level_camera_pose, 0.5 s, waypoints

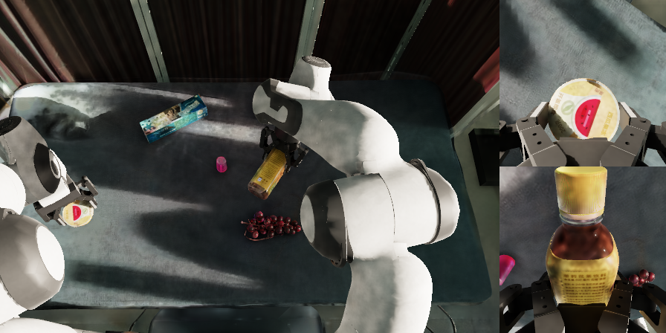R 90 1043 503, -22 91 -35, 84 -1 -55, 54. L -432 1025 347, 14 97 -22, -83 -1 -56, 76. Camera 1142, 1 90 43, 100 -1 0
R523761376478591465584499445054 L392756337514597478417499444076

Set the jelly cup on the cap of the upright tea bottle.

R510754381499600494600500490040 L401738343514597479417500445076
